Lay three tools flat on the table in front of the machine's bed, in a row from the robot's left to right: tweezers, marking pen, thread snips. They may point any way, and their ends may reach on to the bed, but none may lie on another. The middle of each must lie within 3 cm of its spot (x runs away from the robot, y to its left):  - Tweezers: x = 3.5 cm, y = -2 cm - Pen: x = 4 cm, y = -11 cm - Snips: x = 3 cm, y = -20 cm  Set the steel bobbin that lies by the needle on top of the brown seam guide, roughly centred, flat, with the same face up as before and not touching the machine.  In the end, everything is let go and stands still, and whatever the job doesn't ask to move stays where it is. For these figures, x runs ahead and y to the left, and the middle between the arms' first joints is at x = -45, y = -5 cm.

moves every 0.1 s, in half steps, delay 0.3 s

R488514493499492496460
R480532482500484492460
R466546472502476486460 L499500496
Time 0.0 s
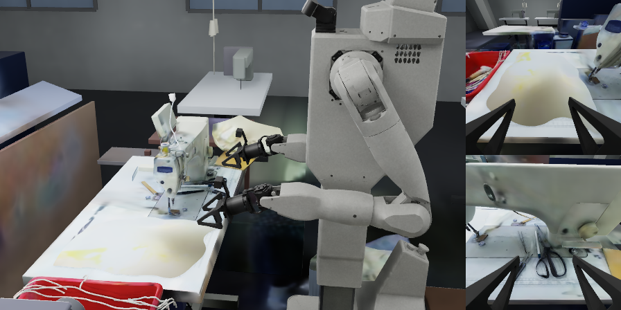C520 R492689751407534515515498599090e648681721 L475691627408536513514500599089e633681609

R459554468500470484470
R467540475501478488487
R467538483503480488500
R464548472500474485500
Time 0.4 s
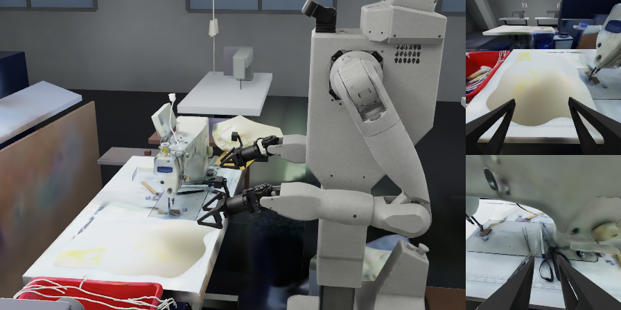C520 R487695747408539504504498600034e645683727 L475691627408536513514500599089e633681609

R472544474499476487500
R472534490503484490500
R475530487503484490500
R477538477501482488500
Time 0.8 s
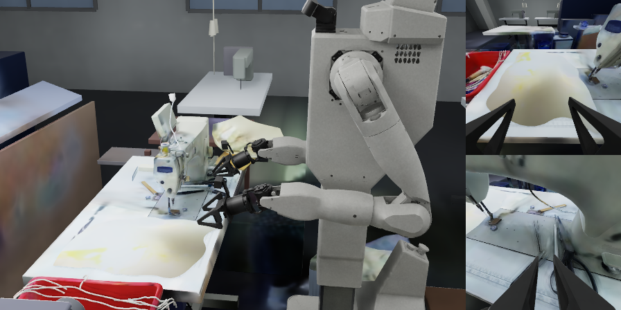C520 R480703741412547488486499599025e636685737 L475691627408536513514500599089e633681609

R479528486502486492500
R487520494502492494500
R491518494501496496500
R492516490
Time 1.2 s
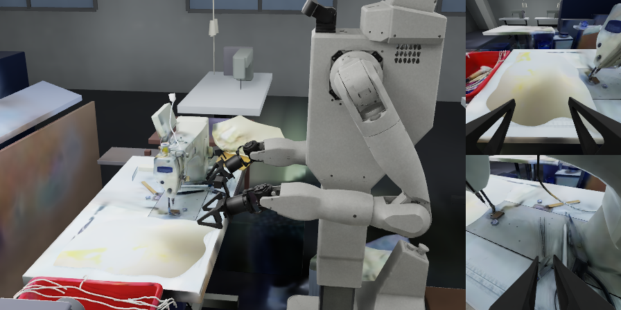C520 R475708738417551479476500597025e629686744 L475691627408536513514500599089e633681609

R493518488
R492516490499496498500
R490514491
R490514491
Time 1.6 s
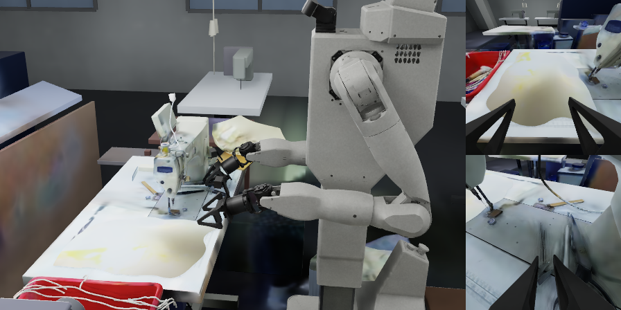C520 R472710738418553478474499596025e626686746 L475691627408536513514500599089e633681609

R494512492
R500508494
R503506495
R503506495
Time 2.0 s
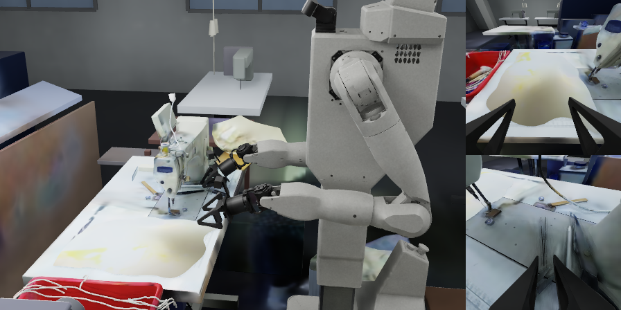C520 R470712737418553477473500596025e623686746 L475691627408536513514500599089e633681609

R503506495
R503506495
R503504497
hold
hold
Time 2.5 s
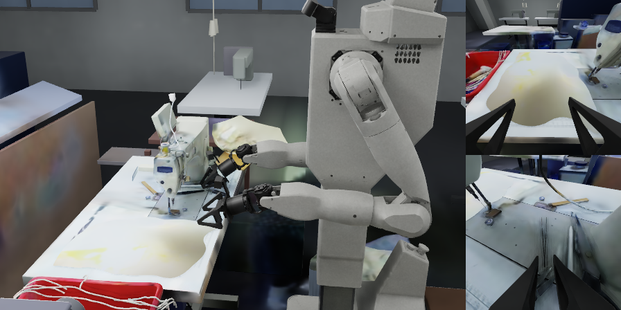C520 R469712737418553477472500596025e623687746 L475691627408536513514500599089e633681609

hold
R494504498501498498500
R491506495
R490504497
R487502501
R487504501
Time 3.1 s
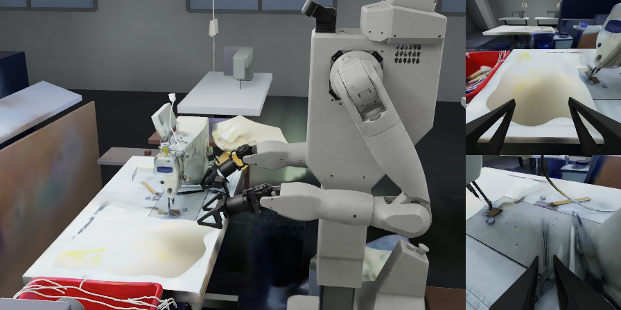C520 R469713736419553476471500596025e622687746 L475691627408536513514500599089e633681609

R490504499
R489504495
R486504496
R490504499
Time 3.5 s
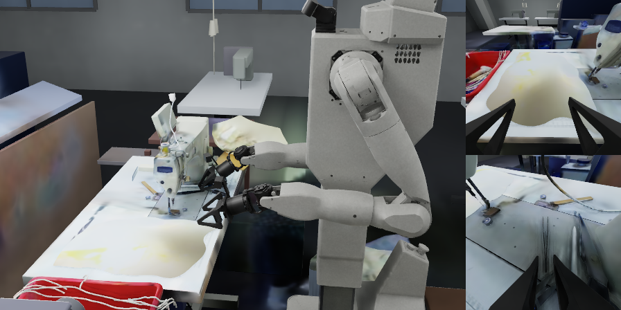C520 R467714735419554476471500596025e620687746 L475691627408536513514500599089e633681609

R488502499
R486502498502500501500
R488502497
R494500500
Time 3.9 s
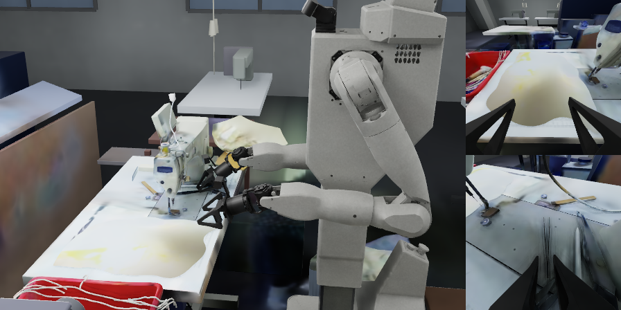C520 R466716735420554475471501596025e618687745 L475691627408536513514500599089e633681609

R497504503
R499508504
R499508502
R499508502
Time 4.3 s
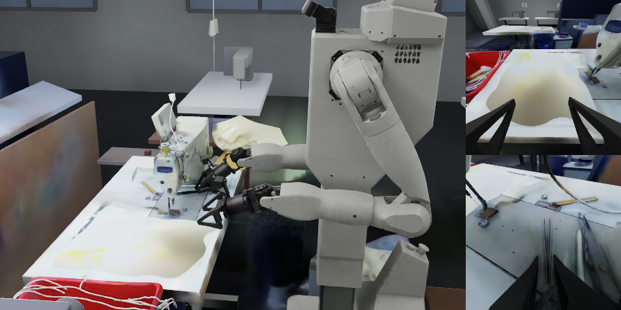C520 R464716734420554475471500596025e617687745 L475691627408536513514500599089e633681609

R499510502
R501512502
R500500500
R500500500500500500500
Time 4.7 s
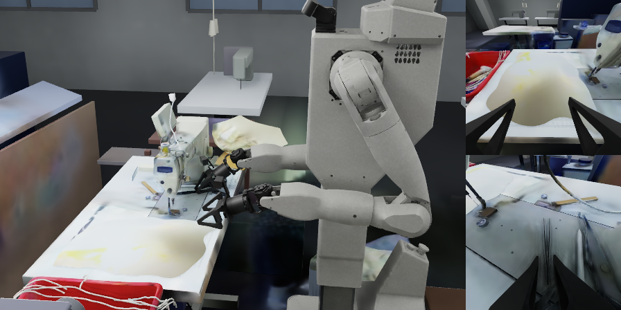C520 R464717734419554475471500596025e617687745 L475691627408536513514500599089e633681609

hold
hold
R499502502500500500476
R500502500500500500476
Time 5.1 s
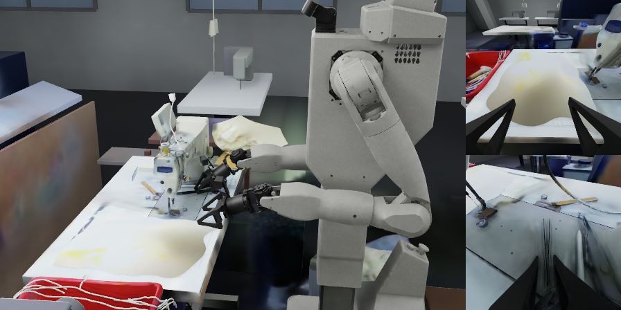C520 R464717734419553475471500596025e617687745 L475691627408536513514500599089e633681609

R501502502500500500489
hold
hold
hold
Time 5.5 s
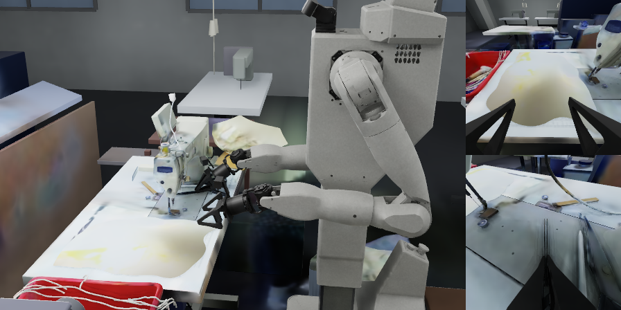C520 R464717734419553475470500595005e617687745 L475691627408536513514500599089e633681609

R501490502
R506482502
R508474502501502498497
R507468504
R504478501
R502490501
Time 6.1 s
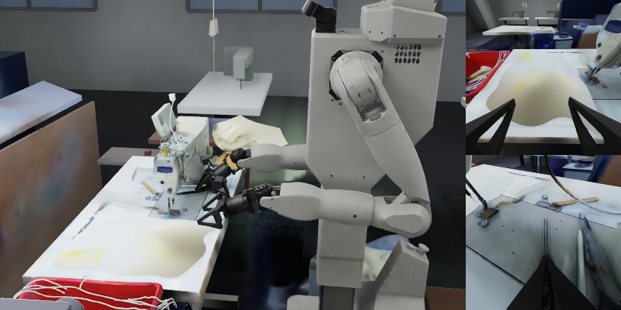C520 R464716734419554475470500596005e617687745 L475691627408536513514500599089e633681609

R502496501
hold
hold
hold
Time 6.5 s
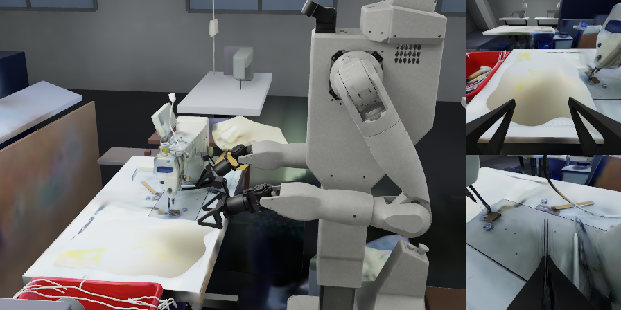C520 R465713734419554476471500596004e618687745 L475691627408536513514500599089e633681609

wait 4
R507500483
R511500466
R519500443500496500497
R525502424498494499497
R522500433
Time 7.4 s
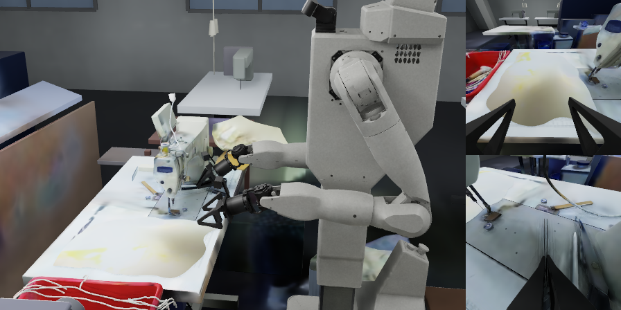C520 R466712734419554476472499596004e619687745 L475691627408536513514500599089e633681609

R522500440500498500497
R524500434
R524498434500496500497
R526500426
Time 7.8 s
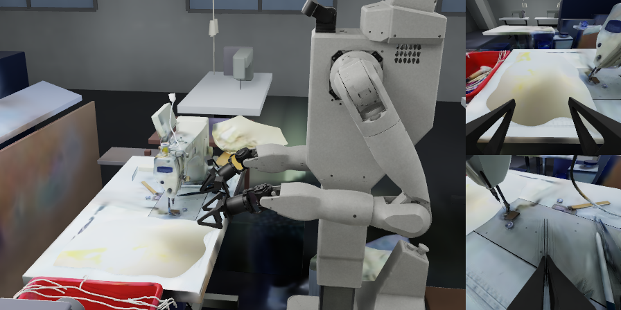C520 R470712721420554474469500595004e622688740 L475691627408536513514500599089e633681609

R525500430498496499497
R521498435
R523498431500496500497
R523498430
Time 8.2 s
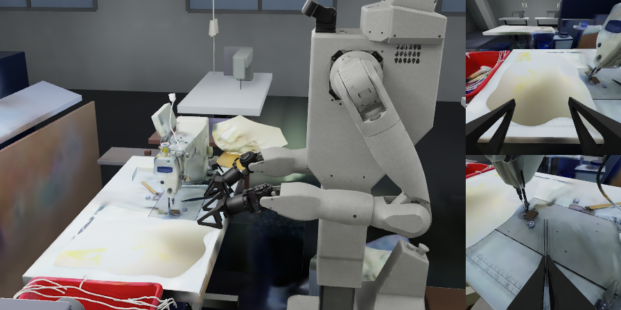C520 R474712709421554472467500594004e626688736 L475691627408536513514500599089e633681609

R524498434499496502497
R515500460
R509512475
R505518481
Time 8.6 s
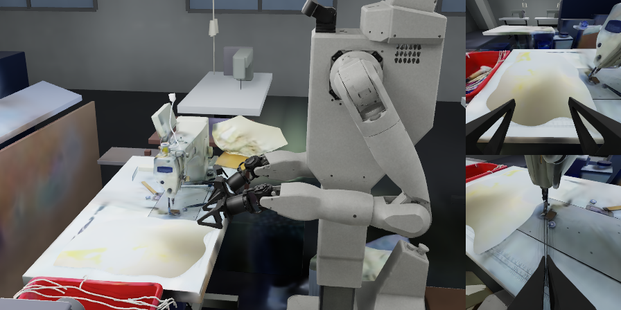C520 R479712695421554470464500593004e629687730 L475691627408536513514500599089e633681609

R506518477
R503516480
R500516492
R498510499500500500520
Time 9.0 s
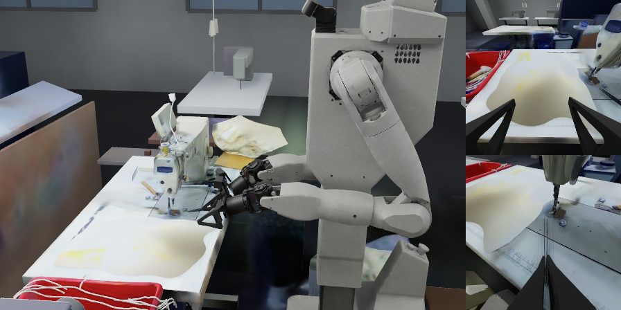C520 R481713690421554470464500593004e631687728 L475691627408536513514500599089e633681609

R498504501500500500520
R498498499500500500515
hold
hold
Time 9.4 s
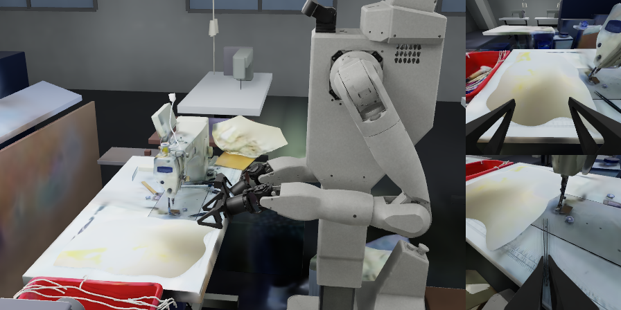C520 R482717687422554469463501593015e631687726 L475691627408536513514500599089e633681609

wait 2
R498490499
R500482500
R500474500
R500472500
R500482500
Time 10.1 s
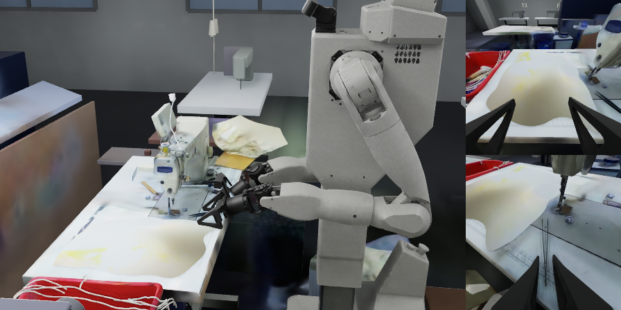C520 R482717687422554469464501593023e631687726 L475691627408536513514500599089e633681609

R501494498
hold
hold
R487502511499490504513
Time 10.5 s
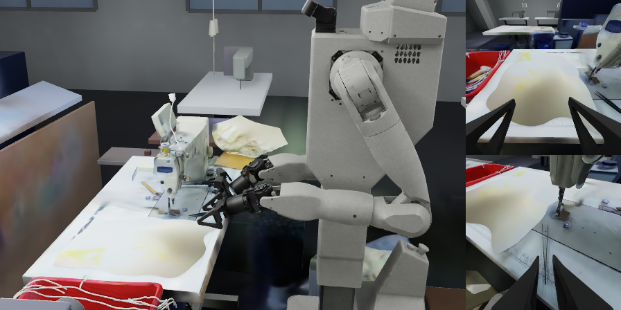C520 R482712687422554469464501593023e631687726 L475691627408536513514500599089e633681609

R473502522497482505513
R455502544497474510507
R445504558498472514500
R442504555496468514500
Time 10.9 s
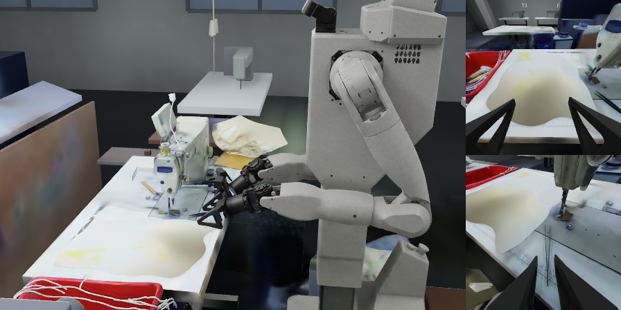C520 R481712686423552464459502591031e629687729 L475691627408536513514500599089e633681609

R445504550497470512500
R462500535498482508500
R464504519498490506500
R467508499497488505500
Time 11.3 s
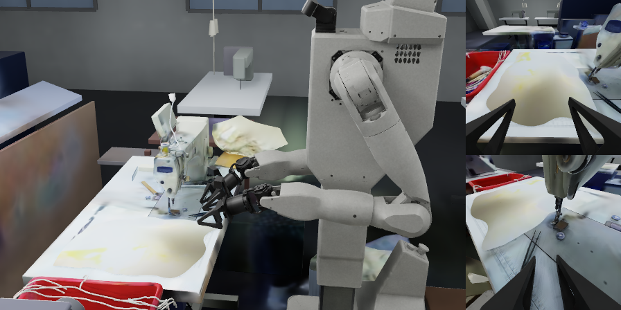C520 R472713695429545446440502580035e618687744 L475691627408536513514500599089e633681609

R472514490497486503500
R468504504499492504500
R475502502
R483502493
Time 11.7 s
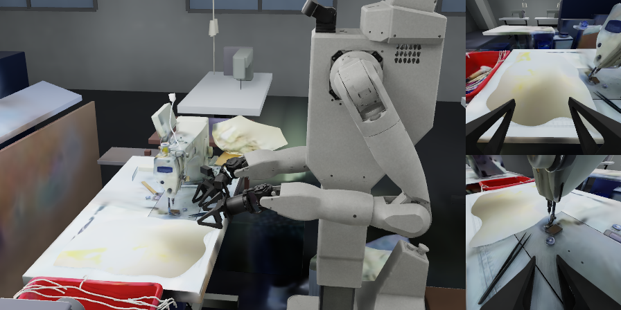C520 R465714697433541438432500574035e610687750 L475691627408536513514500599089e633681609

R488504491
R492506485
R492506485
R489504489
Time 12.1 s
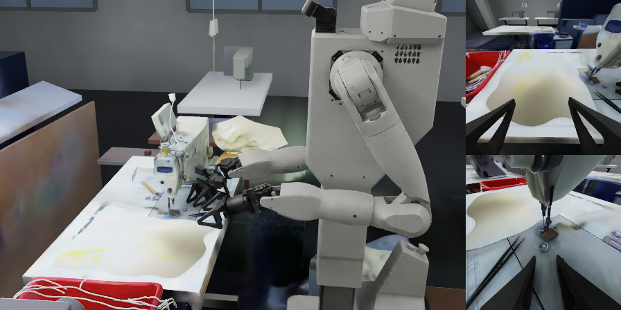C520 R461714698434540437431499572035e604687750 L475691627408536513514500599089e633681609

R489500495
R494498498
hold
hold
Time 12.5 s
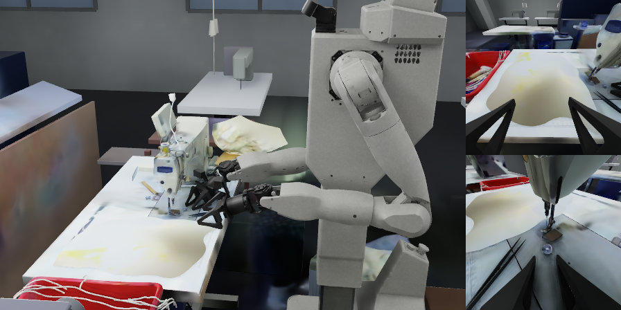C520 R460716695434540436431500572035e603687749 L475691627408536513514500599089e633681609

hold
R493502494
R487504488
R482502483
R482500483
R485502486
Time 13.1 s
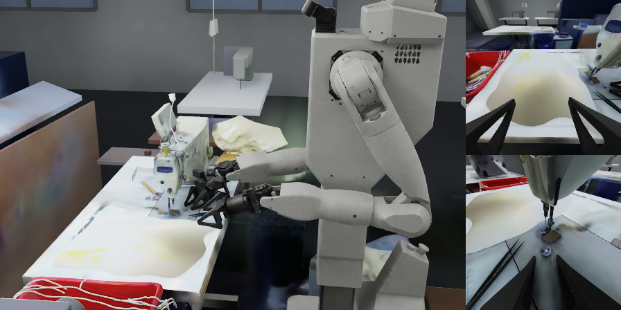C520 R459716695434540437431500572035e602687749 L475691627408536513514500599089e633681609

R486502490
R491502494
R495502497500502500466
R499502498500500500466
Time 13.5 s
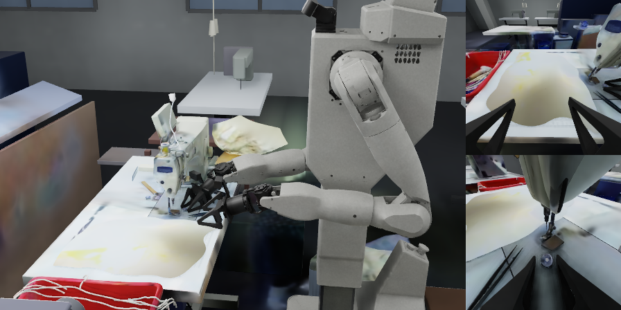C520 R456717692434540436431500572035e599688746 L475691627408536513514500599089e633681609

R501502498500500500480
R500502500500500500482
R502502501500500500482
R502502501500500500482
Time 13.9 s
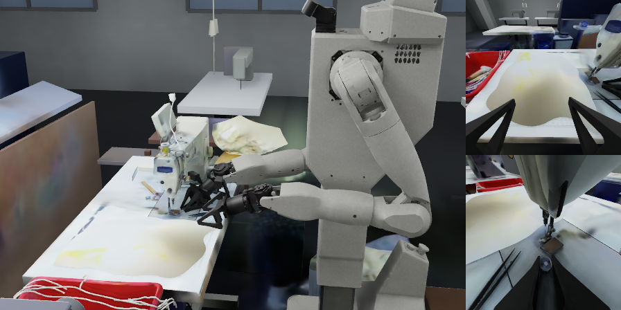C520 R454717691433540437431500572019e598688745 L475691627408536513514500599089e633681609

R500494500495494505490
R500488500489488510490
R499486502487486511490
R496482507488486513490
R496486507494492509490
R496494507
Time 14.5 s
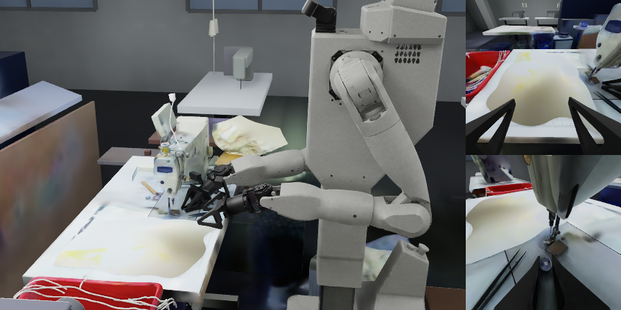C520 R455716689436535432428500569019e598688746 L475691627408536513514500599089e633681609

R497496503
R498496501
R498496499
R498496501
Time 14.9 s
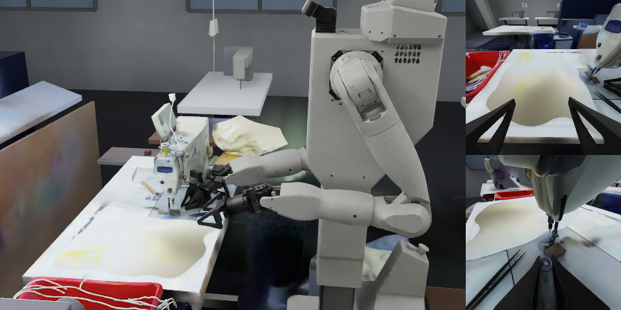C520 R455714690438528427423499564019e596687747 L475691627408536513514500599089e633681609

hold
R488496497498496499490
R479498494498492499490
R470496496500490500490
R472492497499492502490
R479492494499492502490
R485498494
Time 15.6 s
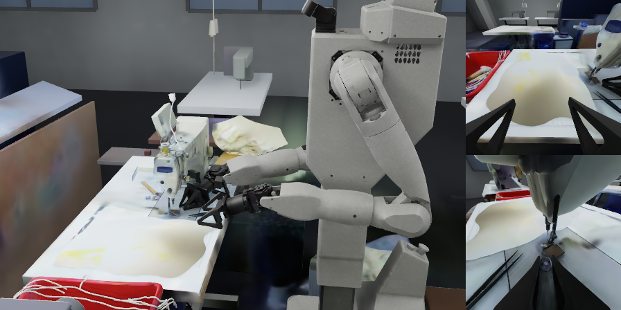C520 R453714691441528424421500562019e592687748 L475691627408536513514500599089e633681609

R488502491
R489500489498496499490
R493500488
R495502495
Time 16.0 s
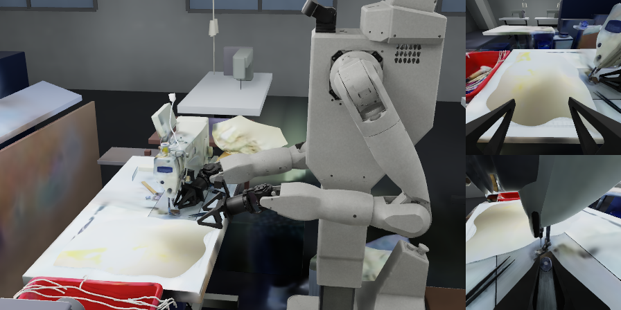C520 R448713690444528422419499558019e586686748 L475691627408536513514500599089e633681609

R497504497
R499504498500500500514
R501502498500500500512
R501500498499500502510
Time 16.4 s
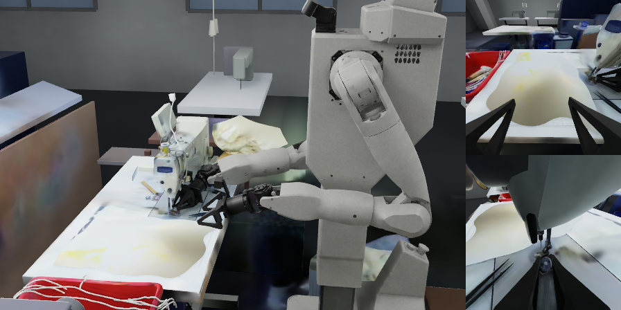C520 R447714688445527421418500557019e584685747 L475691627408536513514500599089e633681609

hold
hold
hold
hold
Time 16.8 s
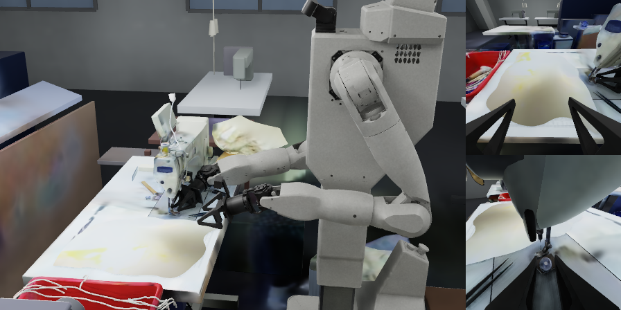C520 R447714688445527421418500557030e584685747 L475691627408536513514500599089e633681609

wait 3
R508500515502502499500
R519500528502504499500
R538502543503514497500
R549508557505524495500
R565510551506530493500
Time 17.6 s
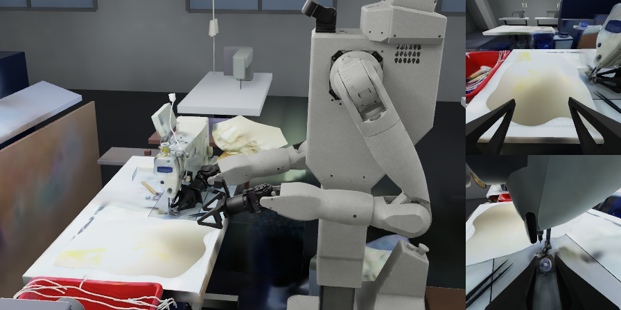C520 R448713689445527421418499557030e586686748 L475691627408536513514500599089e633681609

R570512540504532493500
R553510518502520494500
R531508502501506496500
R527500515501518496528
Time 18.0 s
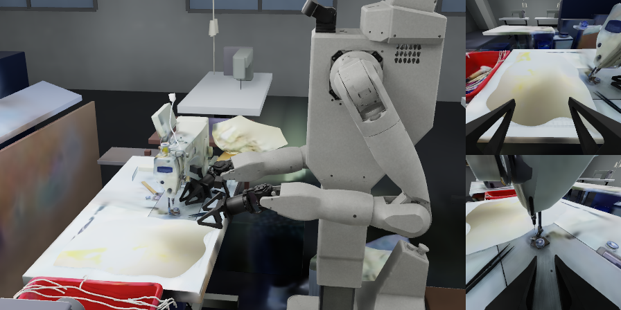C520 R455713701431530434430499572030e599687750 L475691627408536513514500599089e633681609

R540488538501534496528
R562494537500540492516
R574510524501538488500
R570508525501538490500
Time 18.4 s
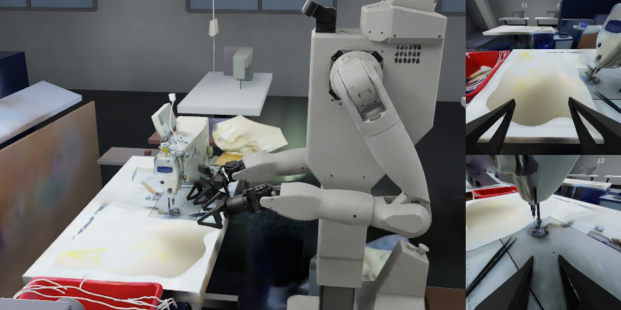C520 R461712705423532445442499581049e612687747 L475691627408536513514500599089e633681609

R563496527500538494500
R559494536500540494500
R561496535500538494500
R562496531498538493500
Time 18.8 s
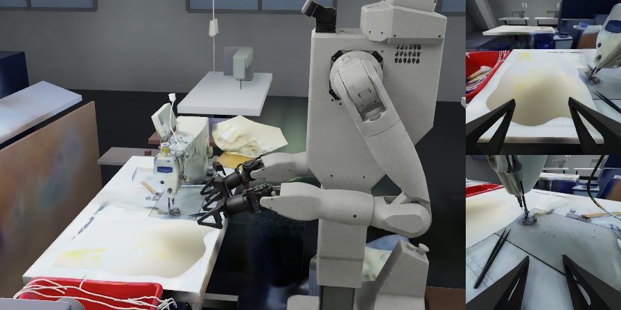C520 R474713713412537469467501594057e630686737 L475691627408536513514500599089e633681609

R559500528498536491500
R539500517500524494500
R530498512499518496500
R526496519501518496500
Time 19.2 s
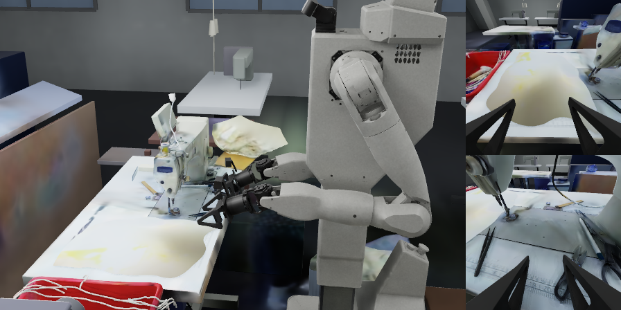C520 R484711722409540495495501600057e642684724 L475691627408536513514500599089e633681609

R525496523501520496500e521490485
R524502513499516496500e518492494
R517500505499508498500
R506502508501506498500
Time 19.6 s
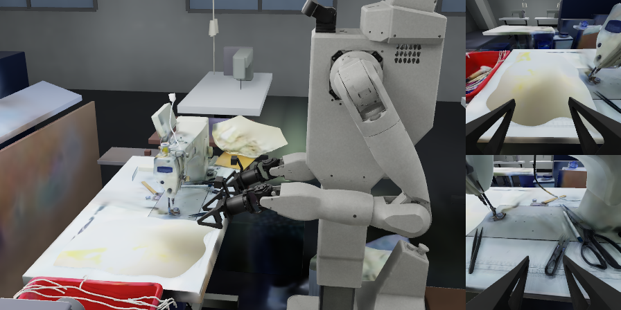C520 R490711726410543510511500599057e647681715 L475691627408536513514500599089e633681609

R498506508501506498500
R493510511501506498500e491506512
R493512511501506498500e489506518
R493508511
